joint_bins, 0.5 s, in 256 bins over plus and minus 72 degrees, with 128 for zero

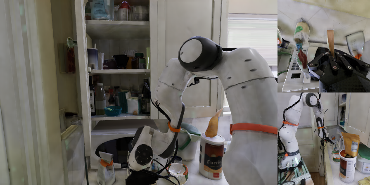R joints -18 23 30 -138 -133 140 150, 561 80 102, 73 -23 -64, 30 95 0, 16. Camera -80 413 598, 85 -51 -10, -52 -86 -1

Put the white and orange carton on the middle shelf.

127 119 129 126 133 134 124 0
